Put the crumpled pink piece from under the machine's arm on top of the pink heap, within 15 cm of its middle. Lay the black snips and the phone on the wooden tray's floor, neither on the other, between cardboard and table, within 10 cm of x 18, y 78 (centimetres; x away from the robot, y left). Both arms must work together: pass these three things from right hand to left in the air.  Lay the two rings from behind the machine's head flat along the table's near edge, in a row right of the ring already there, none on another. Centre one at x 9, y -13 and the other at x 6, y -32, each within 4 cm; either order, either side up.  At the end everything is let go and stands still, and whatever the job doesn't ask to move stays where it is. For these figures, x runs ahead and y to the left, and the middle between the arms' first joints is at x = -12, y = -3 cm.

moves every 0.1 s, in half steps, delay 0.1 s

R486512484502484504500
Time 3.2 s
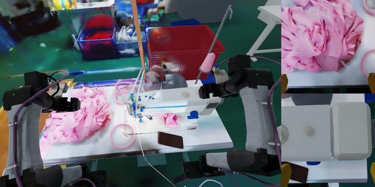C551 R585626353496589546600500508093 L408628336496590544600500508093

R469524468505470509500
R453532454507456513500
R447522450514450516500
R443516453518446518500
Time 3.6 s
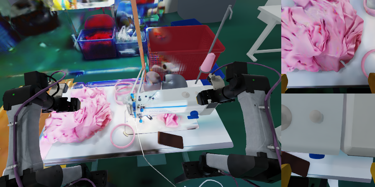C551 R581634346486590542597505522093 L408628336496590544600500508093

R441520455518442520500
R438526457516440520500
R437528455516440522500
R435530452516440522500
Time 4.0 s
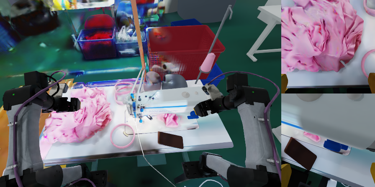C551 R574640338468587538588512546093 L408628336496590544600500508093

R435532450516440522500
R437534451516442520500
R439538451514442520500
R441540453516444520500
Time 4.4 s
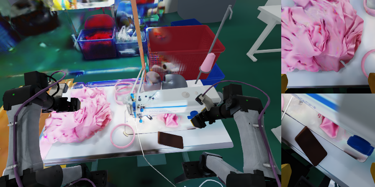C551 R566649331453583529572518567093 L408628336496590544600500508093

R443542455516446520500
R444546458518450520500
R446548460518450520500
R448552464520452518500
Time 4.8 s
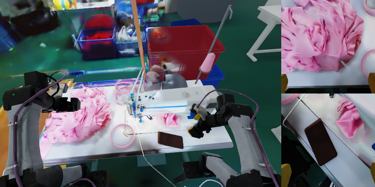C551 R560660324442579519554520581093 L408628336496590544600500508093

R451554468522456519500
R457556473524460517500
R460556477526464517500
R467552486526470517500
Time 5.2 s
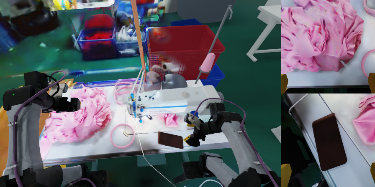C551 R555674318435575512536516592093 L408628336496590544600500508093

R471546493526474515500
R476534497524480515500
R478514502521484514500
R480508502519488514500
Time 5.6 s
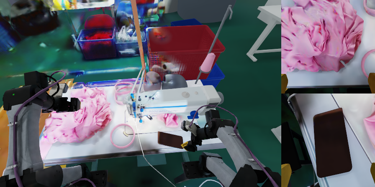C551 R554681318433573513528509596093 L408628336496590544600500508093

R482508500517490514500
R483512494513490513500
R485510494511492511500
R484506498509492511500
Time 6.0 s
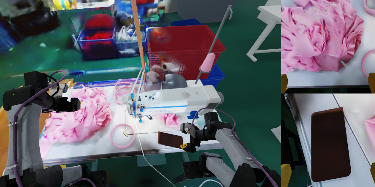C551 R553685318432572515525504597093 L408628336496590544600500508093

R486506496509494511500
R486506496507494513500
R485506492505494513500
R485500492503494512500
